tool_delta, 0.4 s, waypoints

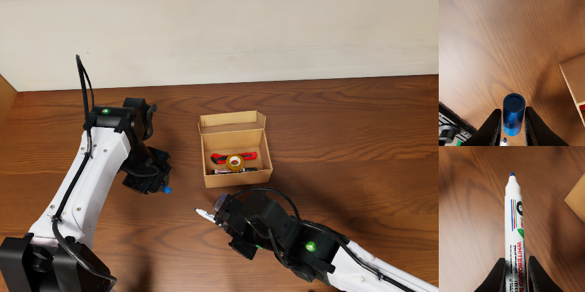R 2 649 157, -60 73 32, 47 0 88, 15. L -153 623 244, 20 97 -10, 44 0 90, 16. Camera 792, -2 87 49, 100 2 0

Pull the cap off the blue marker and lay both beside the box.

R507502494500503500485 L508500504502501500484
